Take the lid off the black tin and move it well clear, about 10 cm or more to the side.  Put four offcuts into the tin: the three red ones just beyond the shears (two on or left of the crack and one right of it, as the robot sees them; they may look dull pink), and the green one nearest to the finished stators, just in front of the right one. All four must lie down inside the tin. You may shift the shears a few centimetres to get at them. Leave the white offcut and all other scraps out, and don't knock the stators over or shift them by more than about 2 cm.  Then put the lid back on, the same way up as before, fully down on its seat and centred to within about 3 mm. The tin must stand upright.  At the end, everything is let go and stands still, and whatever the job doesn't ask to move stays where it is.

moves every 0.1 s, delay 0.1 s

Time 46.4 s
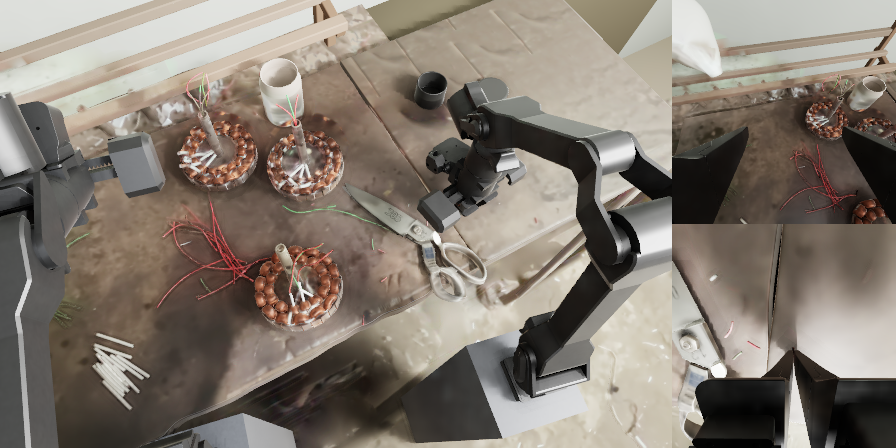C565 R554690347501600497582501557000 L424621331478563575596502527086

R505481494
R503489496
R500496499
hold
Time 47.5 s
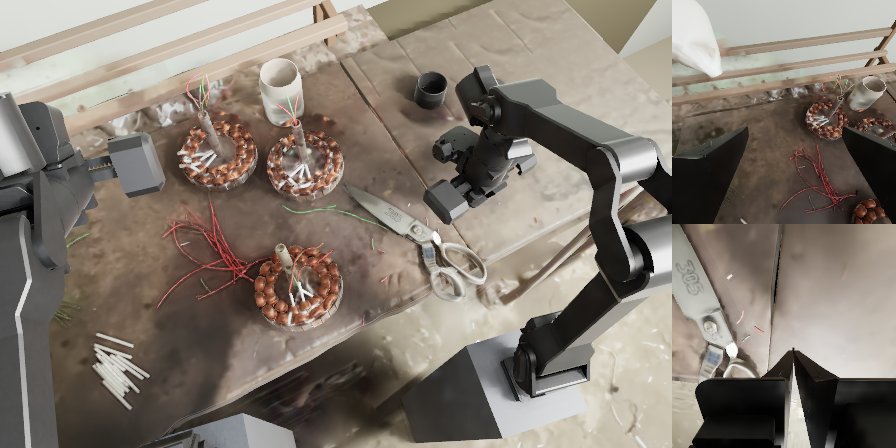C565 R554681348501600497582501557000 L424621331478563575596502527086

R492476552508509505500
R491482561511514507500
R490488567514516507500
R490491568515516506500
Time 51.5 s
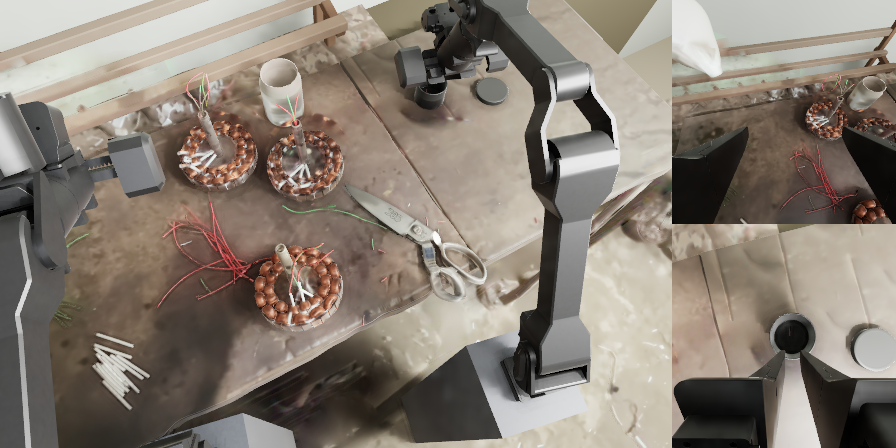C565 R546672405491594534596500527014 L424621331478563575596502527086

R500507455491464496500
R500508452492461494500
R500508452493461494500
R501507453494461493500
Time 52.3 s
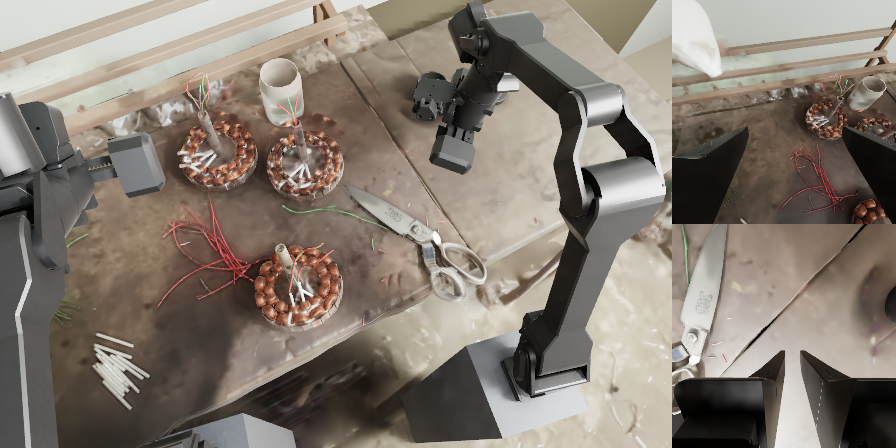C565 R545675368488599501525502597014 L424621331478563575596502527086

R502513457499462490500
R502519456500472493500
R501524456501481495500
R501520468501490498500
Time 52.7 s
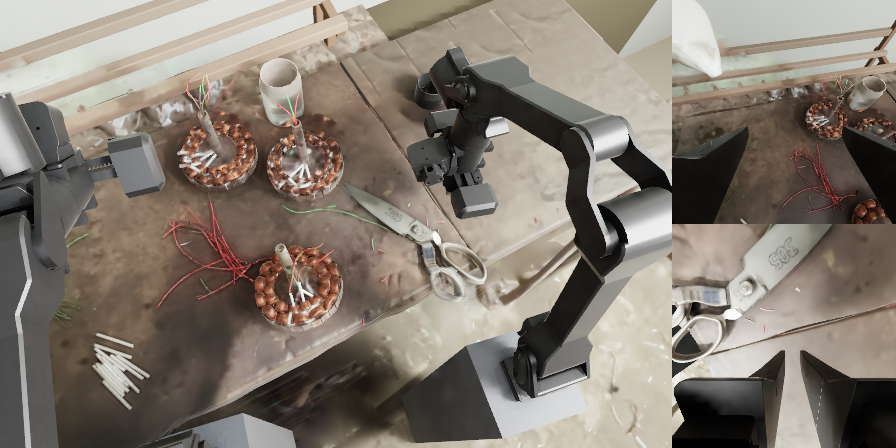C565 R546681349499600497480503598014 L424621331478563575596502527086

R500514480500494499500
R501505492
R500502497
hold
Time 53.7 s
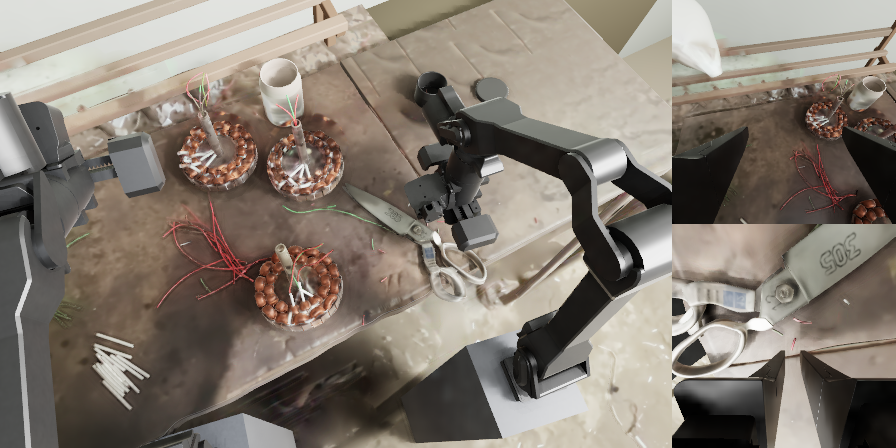C565 R546689342501600498472502596014 L424621331478563575596502527086

R499511500
R500508500
R500504499
hold
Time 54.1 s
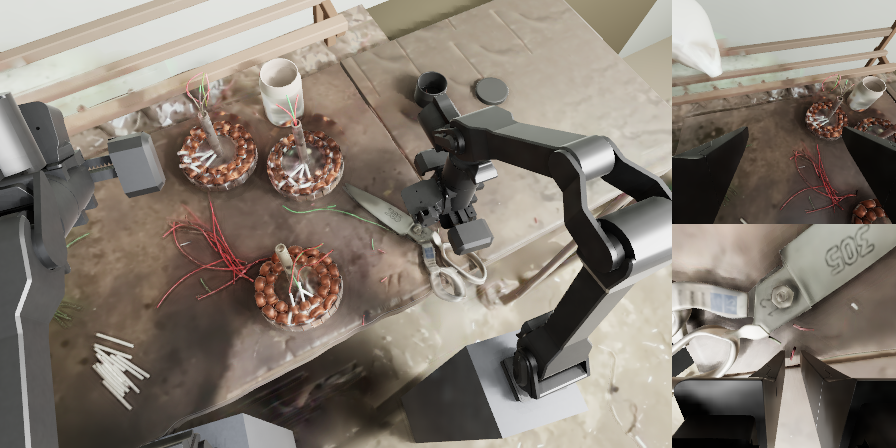C565 R545692342501600498471502596014 L424621331478563575596502527086

R500502499500500500487
R500502499500500500487
R500501498
R500501499
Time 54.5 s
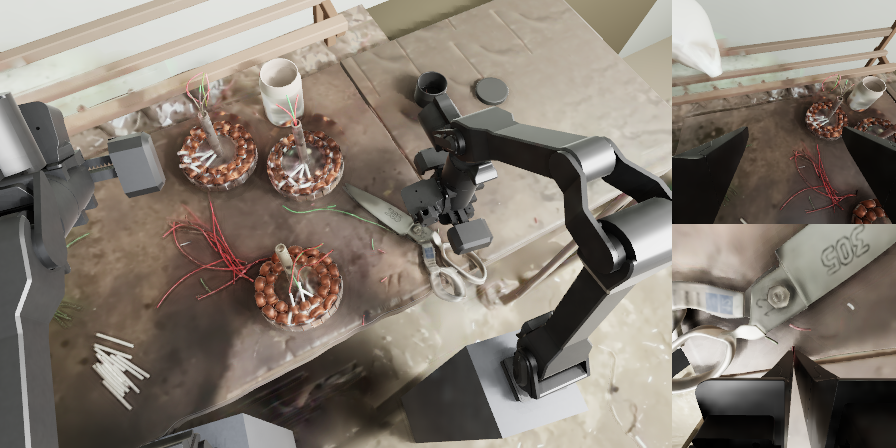C565 R545692343501600499471501596000 L424621331478563575596502527086

R501501499
R501494499
R501487499
R502483501
R503482502
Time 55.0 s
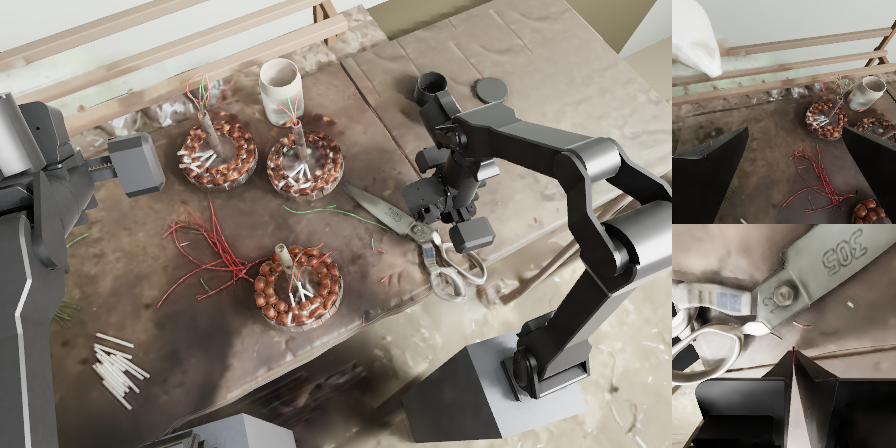C565 R545689342501600498472502596000 L424621331478563575596502527086

R502489501
R500496501
hold
hold
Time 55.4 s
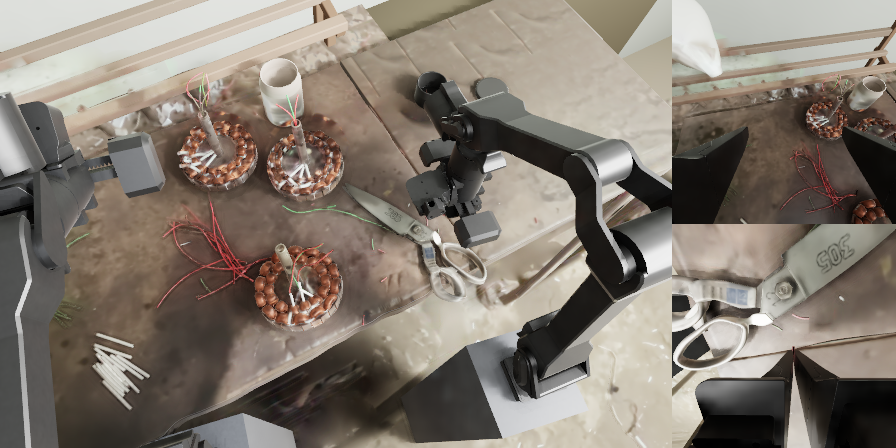C565 R546686342501600498472502596000 L424621331478563575596502527086

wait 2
R500495505500502501500
R500490509499503501500
R499480525499508502500
R499475536499513503500
R498477541500525507500
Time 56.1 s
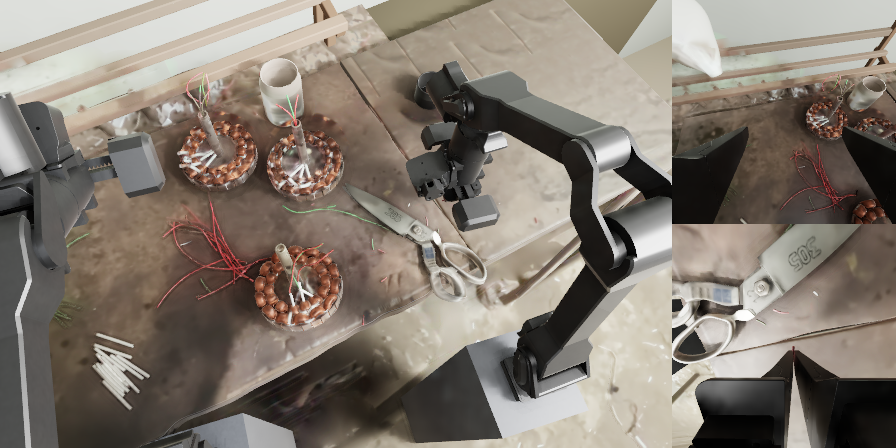C565 R546680350499600497479502598000 L424621331478563575596502527086

R498483539500534509500
R498489539501539510500
R498492541502539509500
R498494542503538509500
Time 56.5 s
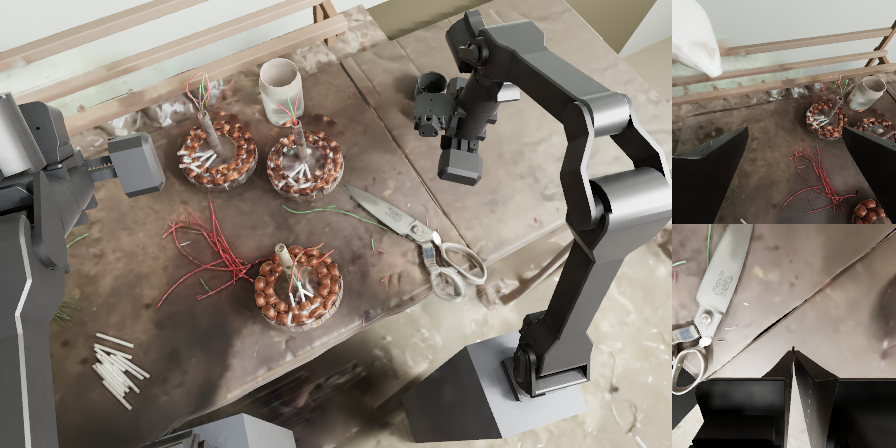C565 R545674366488599501525502597000 L424621331478563575596502527086

R499494542504538509500
R499494543506539508500
R499494543507539508500
R499494543508538506500
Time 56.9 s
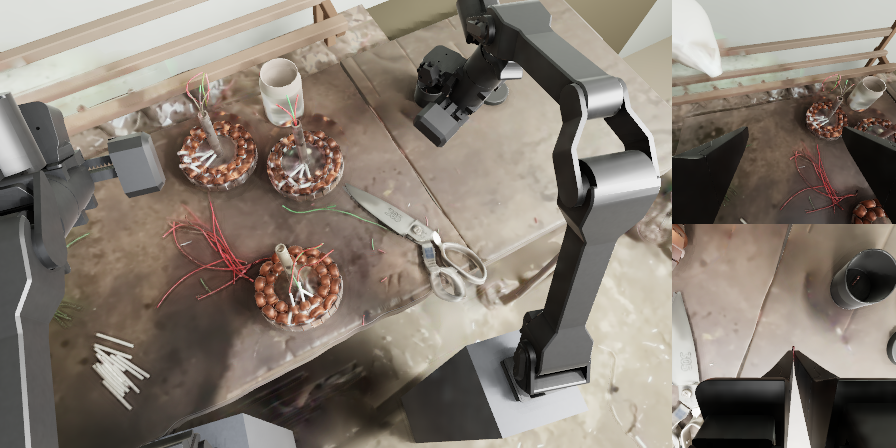C565 R545672384483597516572501570000 L424621331478563575596502527086

R500495543508538505500
R500501544507531504500
R499506544505523502500
R500506533503513501500
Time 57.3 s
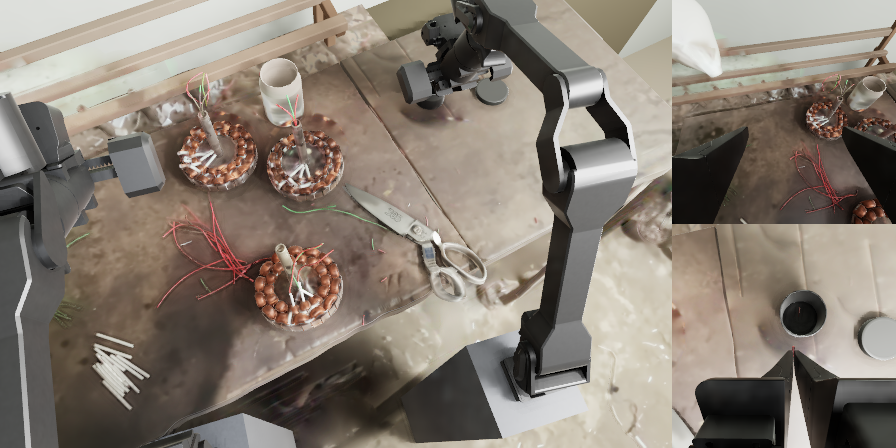C565 R545672402490594533596501529000 L424621331478563575596502527086

R500505522502508500500
R500503510501503500500
R500501503
hold
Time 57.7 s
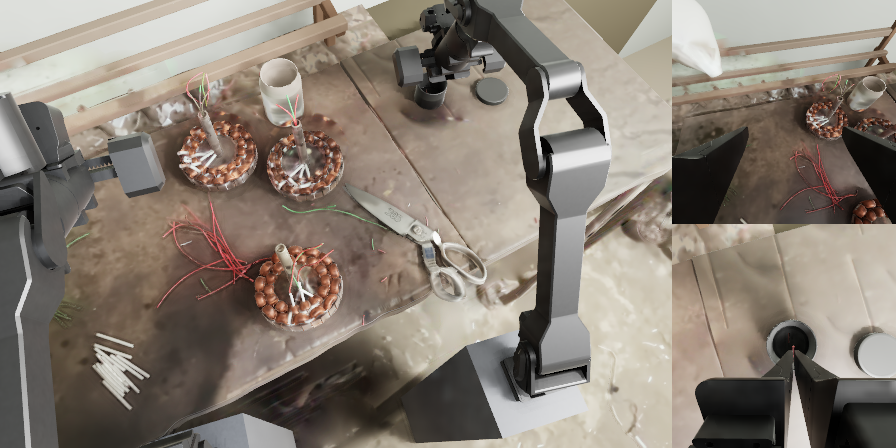C565 R546674410493593536598500519000 L424621331478563575596502527086

hold
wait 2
R500505502
R498510504
R498515507
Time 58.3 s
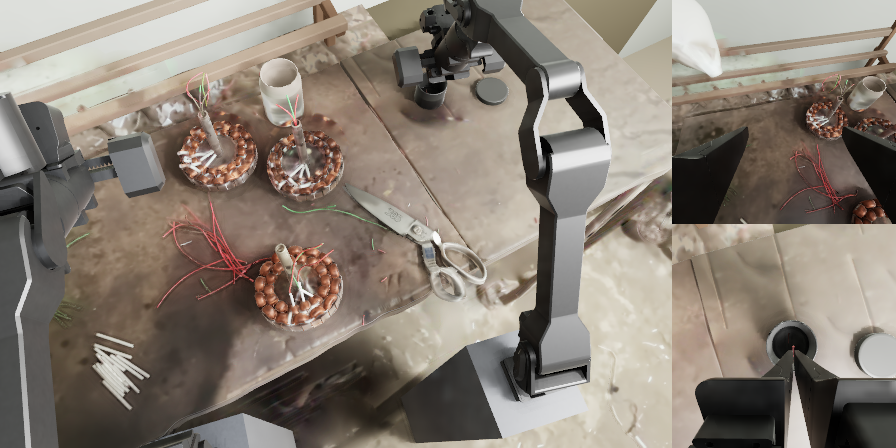C565 R546676410493593536598500519000 L424621331478563575596502527086

R499520509
R499517508
R498514506
R499507503500500500514
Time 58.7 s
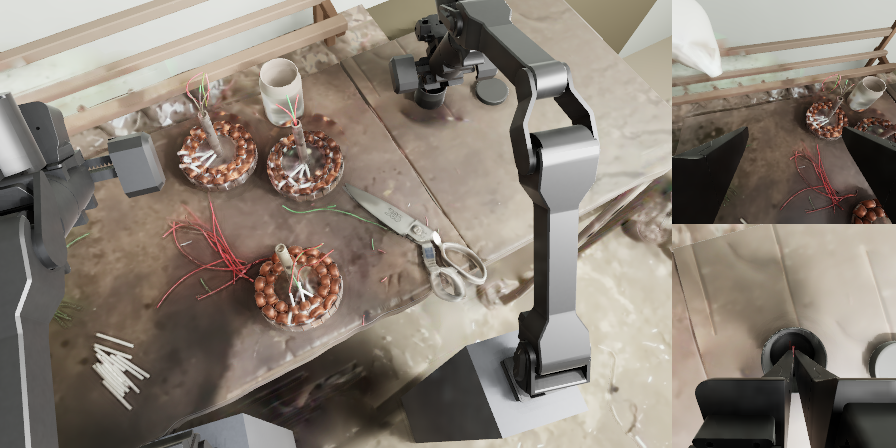C565 R545683413493593535598500519000 L424621331478563575596502527086

R499502502500500500514
R500499501500500500511
hold
hold
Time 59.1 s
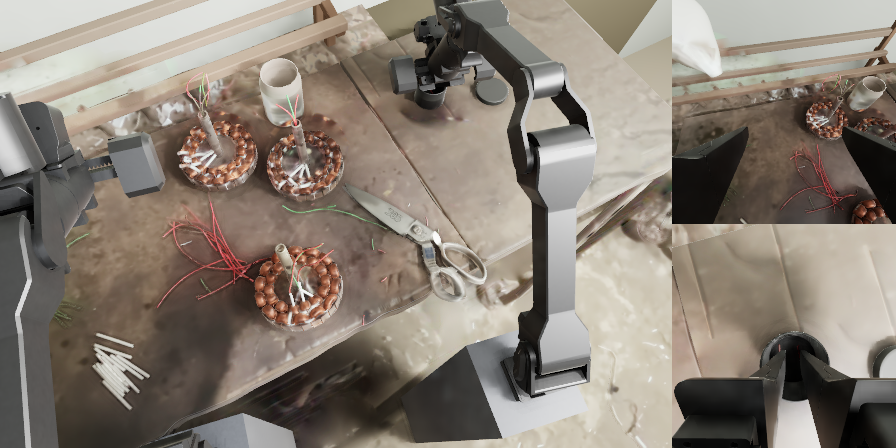C565 R545684413493593535598500519013 L424621331478563575596502527086

hold
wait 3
R501493497
R502487494
R503476488
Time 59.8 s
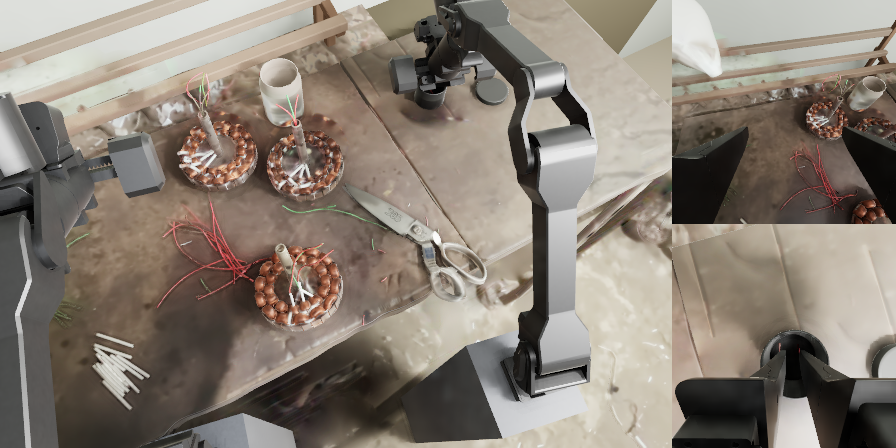C565 R545682413493593535598500519013 L424621331478563575596502527086

R502467483
R501475479498489500500
R499486478497479499500
R497498475496468498500
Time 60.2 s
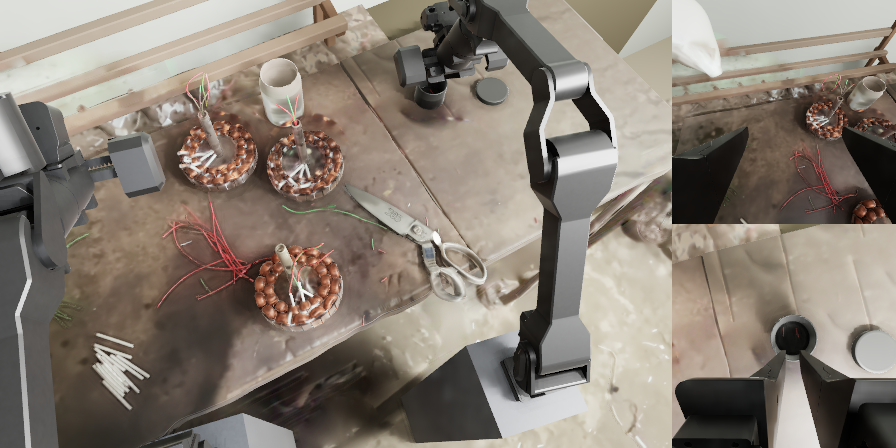C565 R545671406490594534596500528013 L424621331478563575596502527086

R496502472495463497500
R495505469494459496500
R496505470495460496500
R497505470496460496500
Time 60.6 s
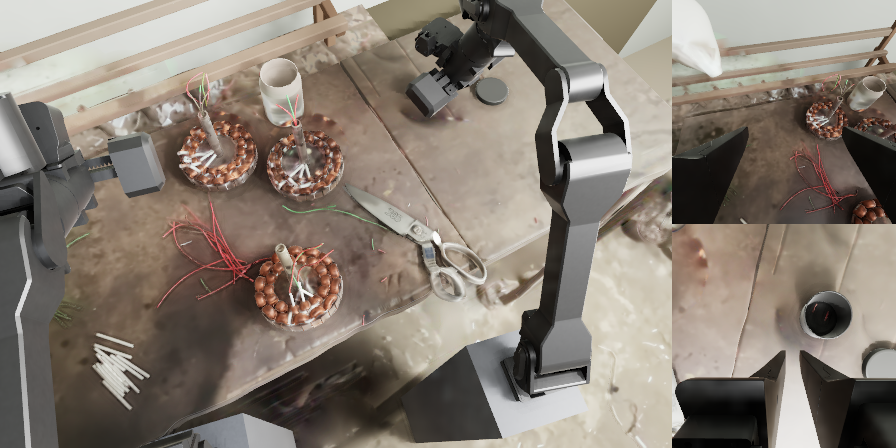C565 R544672395479596518570501572013 L424621331478563575596502527086

R497505470497460495500
R497505470498460494500
R496505470498460494500
R497505470499460493500
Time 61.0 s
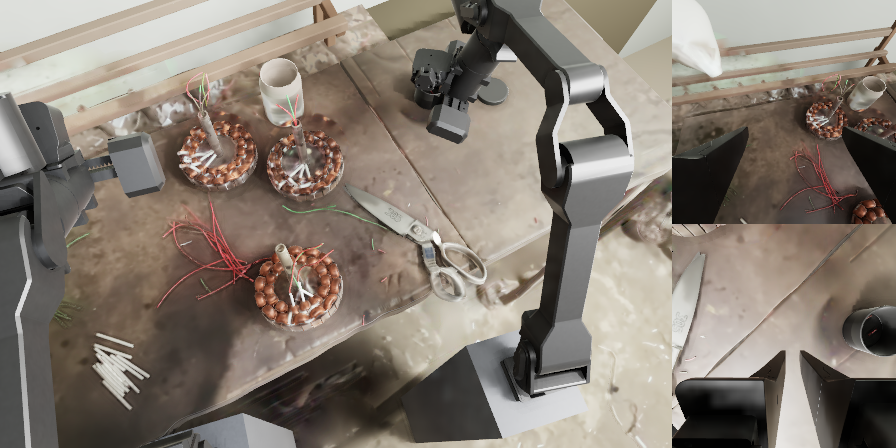C565 R542674382478598502521502598013 L424621331478563575596502527086

R497505470500460493500
R497505471501460494500
R498505471502460494500
R498505472503460494500
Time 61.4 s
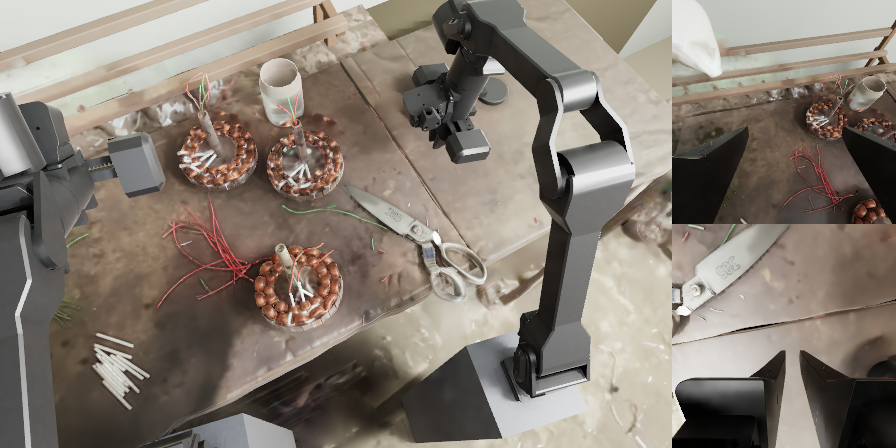C565 R541675370487599493466503594013 L424621331478563575596502527086

R498507472503460495500
R498508473504460496500
R498509474505461496500
R497516467505467497500
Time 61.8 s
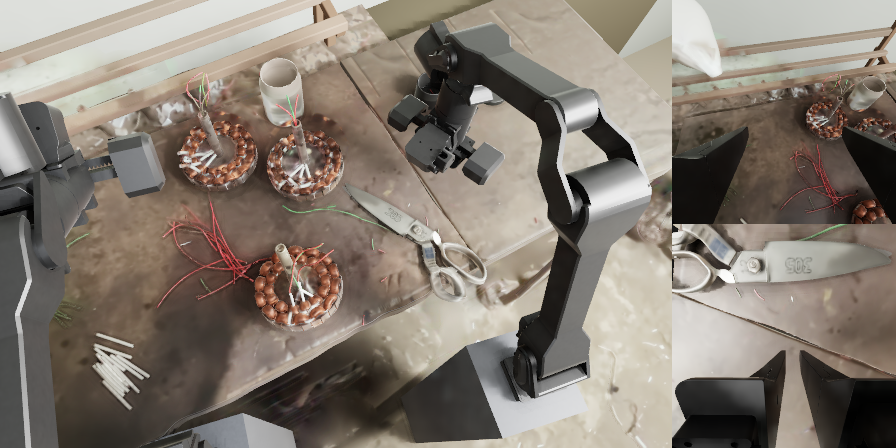C565 R540678358496600493421501561013 L424621331478563575596502527086

R497523458503474498500
R498520467502484499500
R499513480502490499500
R500505492501495499500
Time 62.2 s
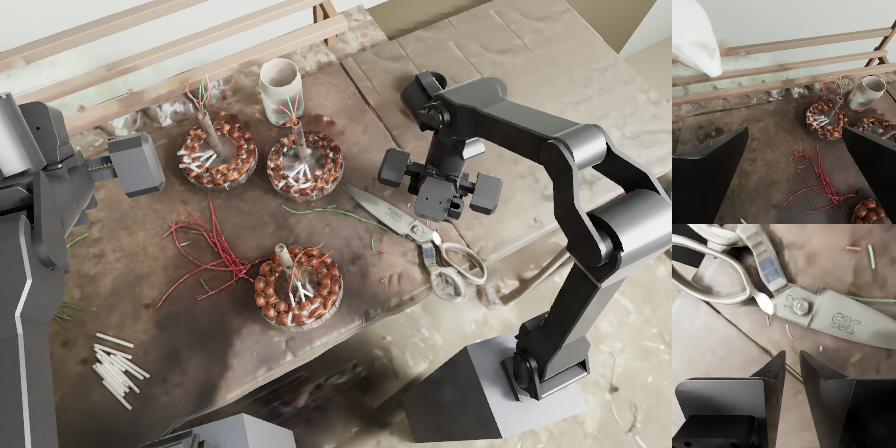C565 R540685345500600497406501533013 L424621331478563575596502527086

R500502497
hold
hold
hold
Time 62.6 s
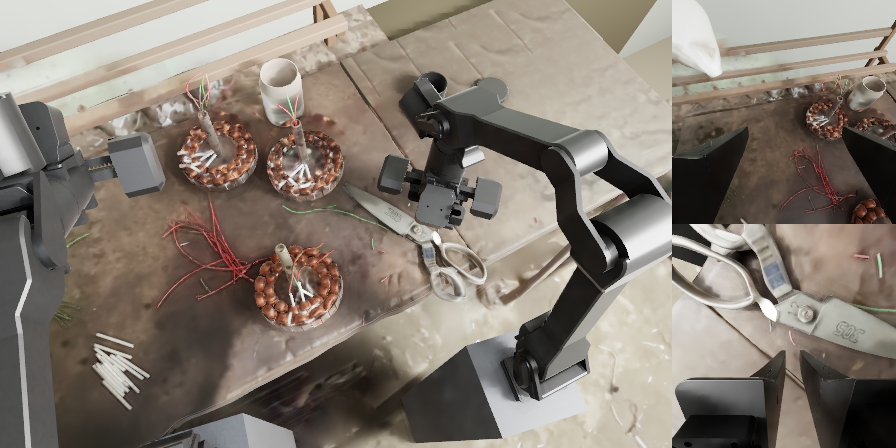C565 R540686343500600498405501531013 L424621331478563575596502527086

hold
R499506499
R498512498500501500500
R498515498
R499514497
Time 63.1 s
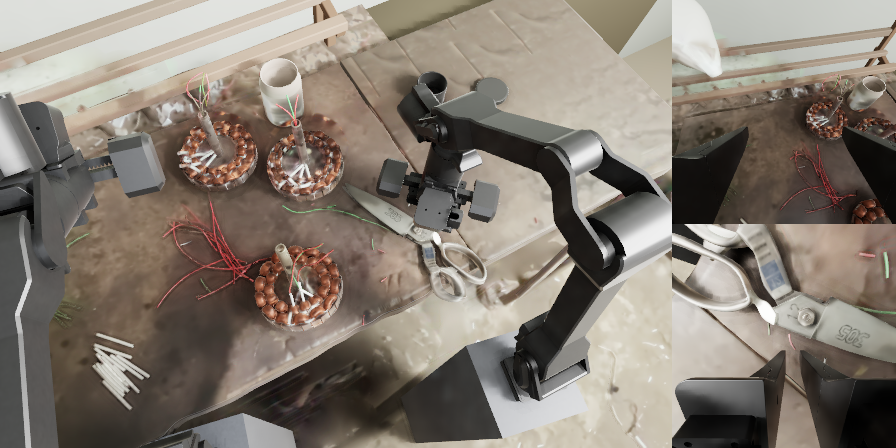C565 R539688343500600497405501531013 L424621331478563575596502527086

R500511499
R500508499
R500505500
R500502499
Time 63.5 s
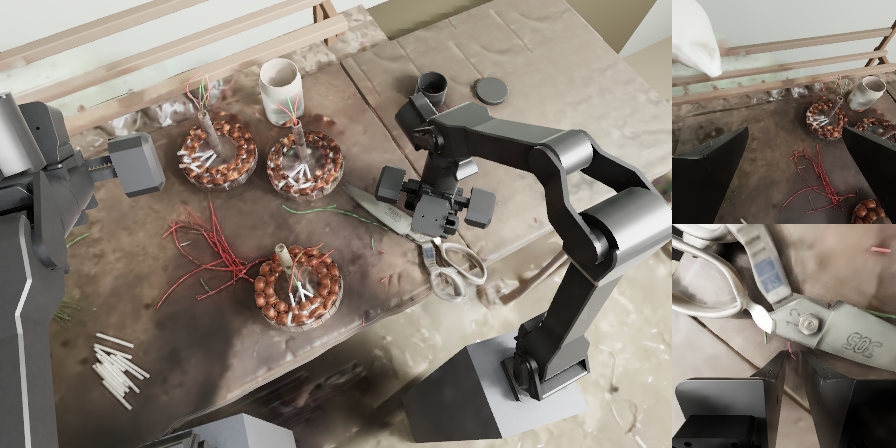C565 R539692343500600498405501531013 L424621331478563575596502527086

R500501499500500500487
R500502499500500500487
R501502498
R501501499
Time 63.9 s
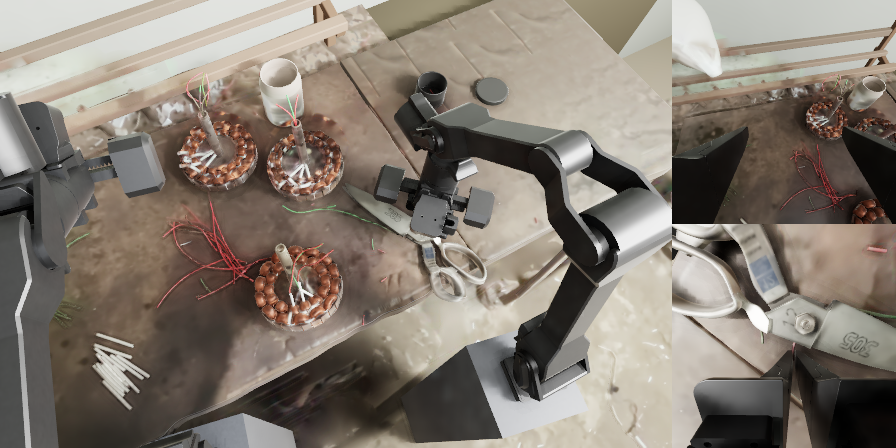C565 R539692343499600499405500531001 L424621331478563575596502527086

R501501498
R501494499
R502487500
R502483502
R501483504
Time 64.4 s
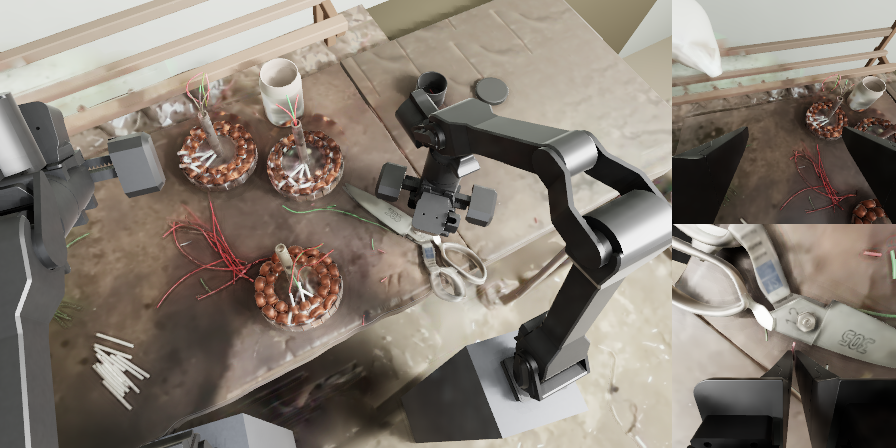C565 R539689343500600498405501531001 L424621331478563575596502527086

R500490502
R500496501
hold
hold
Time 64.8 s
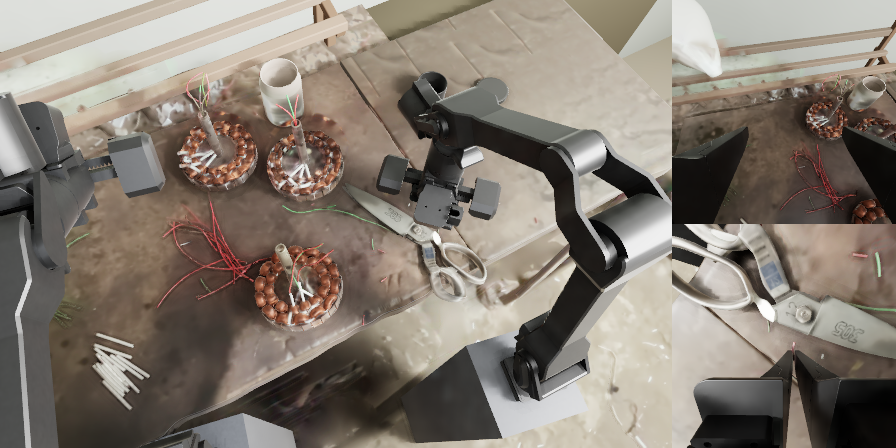C565 R539686343500600498405501531001 L424621331478563575596502527086

hold
R501495505499503500499
R501490509499506500499
R502480525499514501499
R504475536497520502499
R504478534496530503499
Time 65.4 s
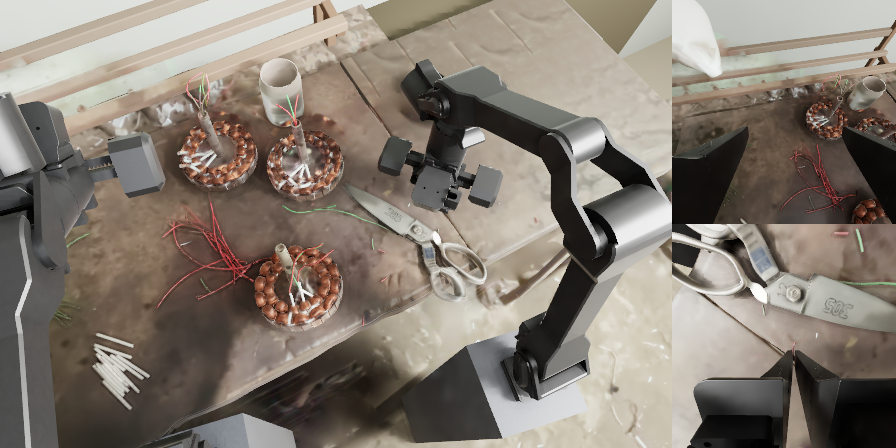C565 R540681351500600496410501543001 L424621331478563575596502527086

R502486525495536503499
R501493522495539504499
R501494525496539505499
R502495526497539506499
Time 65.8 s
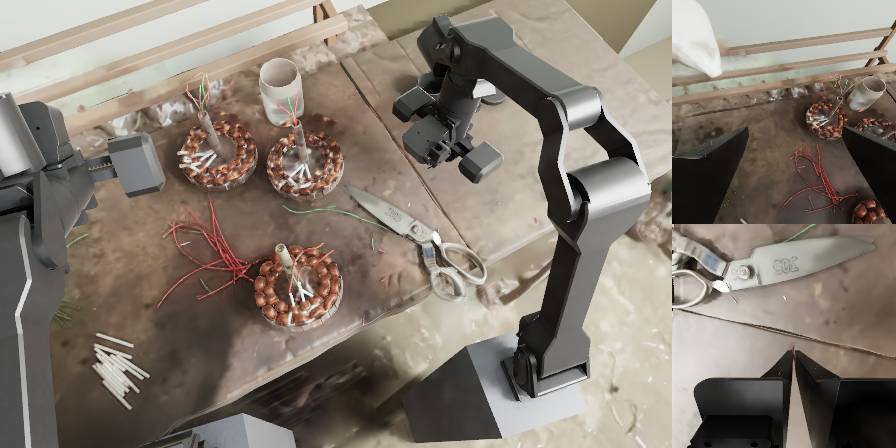C565 R540675362493599492441502581001 L424621331478563575596502527086

R501495526498539506500
R502496526499539506499
R502496527499539506499
R502496527500539507499
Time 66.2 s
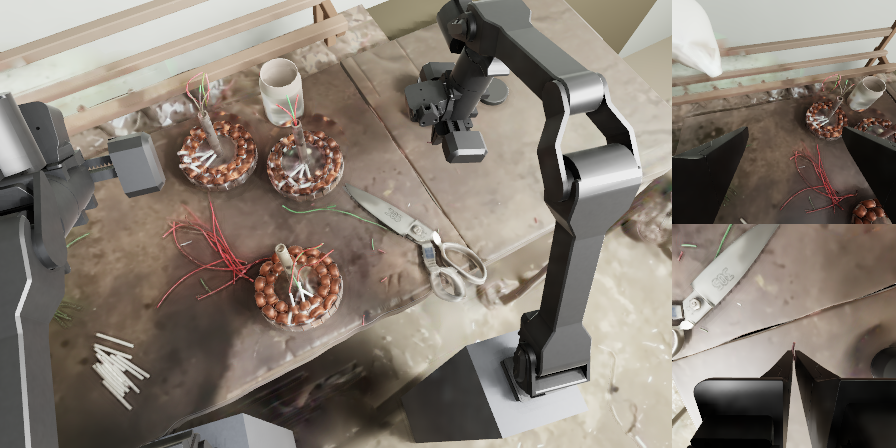C565 R541674373483598496492503600001 L424621331478563575596502527086

R502496527501539507499
R501496527502539506499
R502496527503539505499
R502496527504538505499
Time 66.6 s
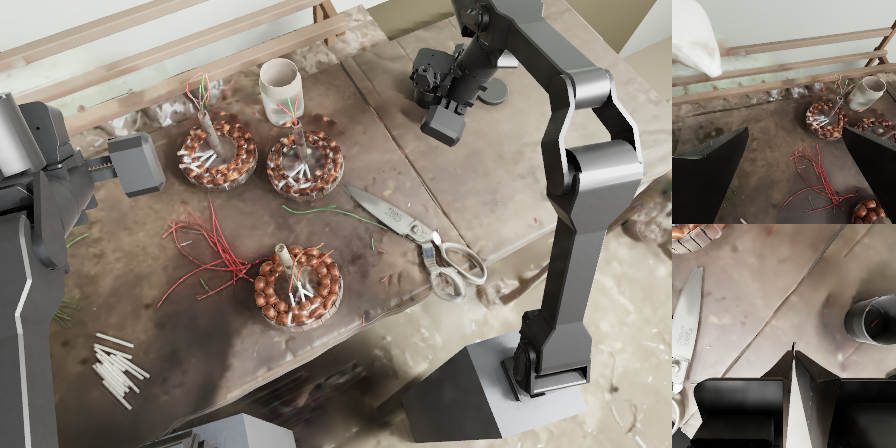C565 R542673384477597509545502589001 L424621331478563575596502527086

R503496527504539505499
R503497527504539505499
R503498527505539504499
R504502533505533502499
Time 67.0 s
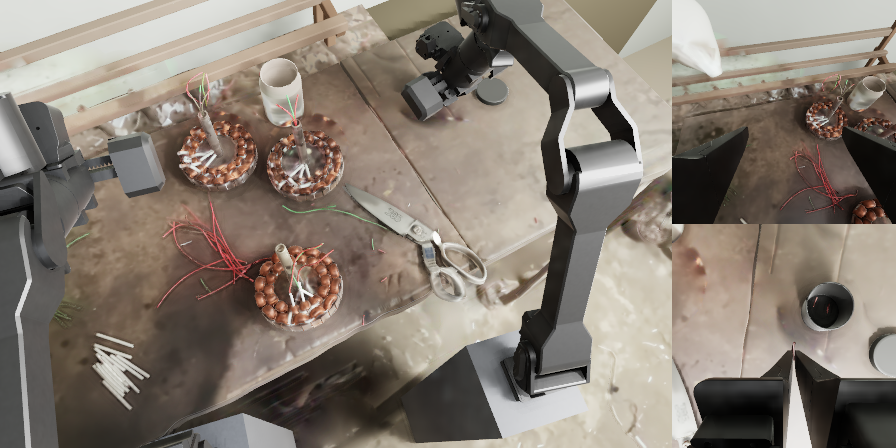C565 R543672395482595526585501553001 L424621331478563575596502527086

R504505538504527501499
R504506531503517501499
R502505520502510501499
R502503510501504500499
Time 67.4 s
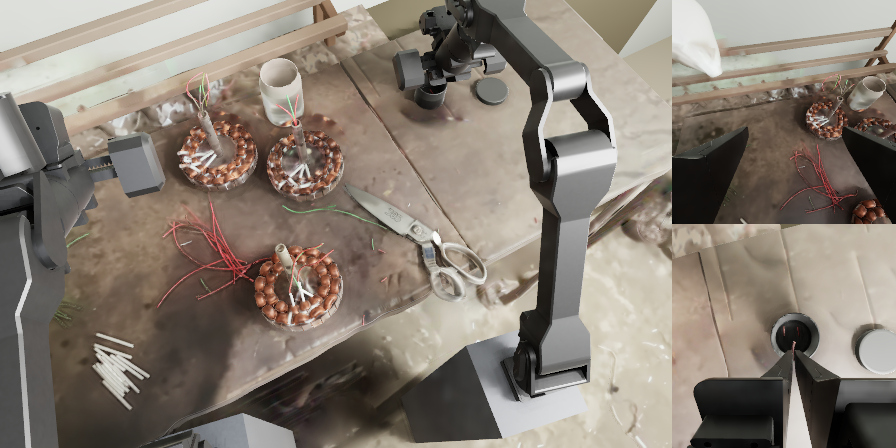C565 R545674408492593535598500522001 L424621331478563575596502527086

R501501504
hold
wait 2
R500505502
R499510504
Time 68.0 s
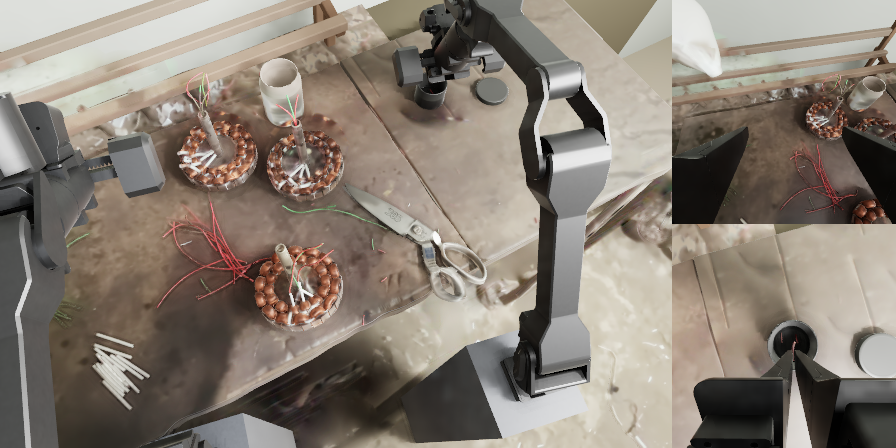C565 R545675410493593536598500520001 L424621331478563575596502527086

R498516507
R498519508
R498517507
R498513507
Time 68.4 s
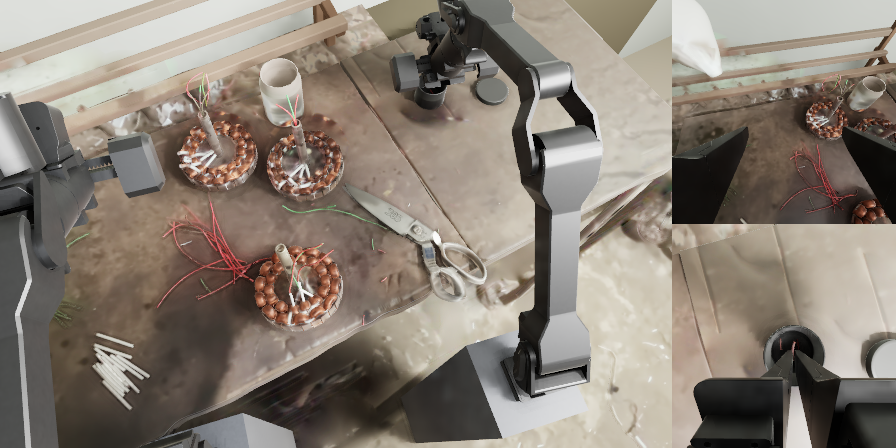C565 R545681412493593535598500520001 L424621331478563575596502527086

R498507504500500500514
R500501502500500500510
R500499500500500500508
hold
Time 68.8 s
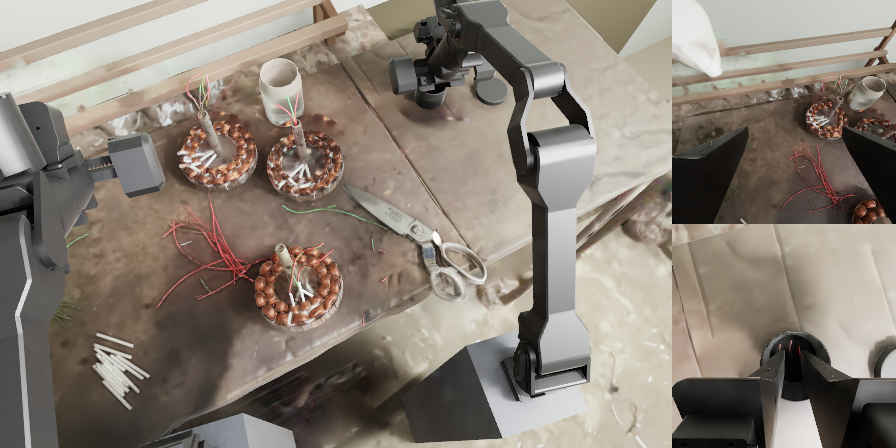C565 R545684413493593535598500520011 L424621331478563575596502527086

hold
hold
hold
R500494498
R501488495
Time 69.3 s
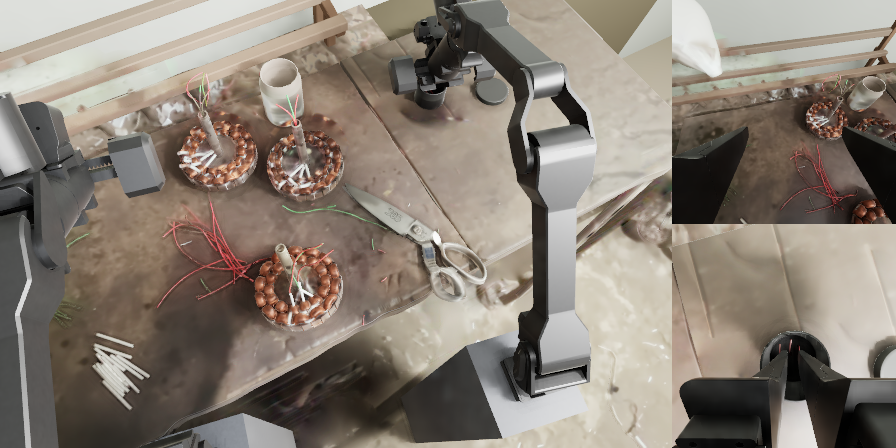C565 R545684413493593535598500520010 L424621331478563575596502527086

R502477490
R502468485
R497474480496508500500
R492485477493516499500
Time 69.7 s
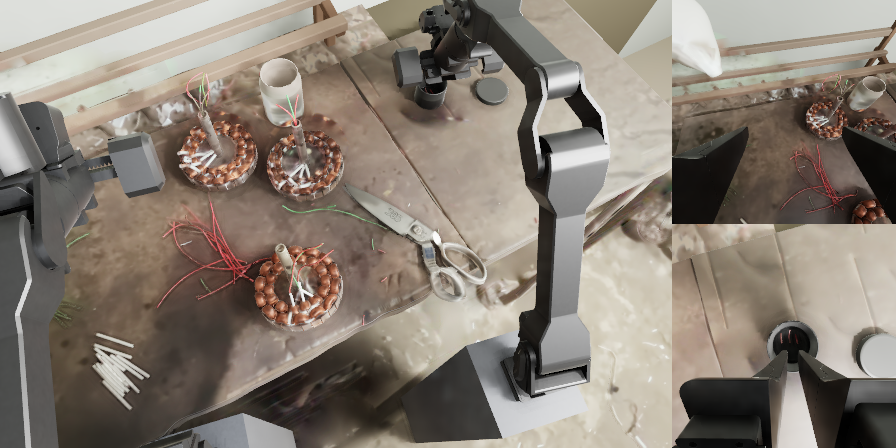C565 R545674409494593535598500518010 L424621331478563575596502527086

R483497472488526500490
R479503469486532500490
R477504468487536504500
R477505468488535506500
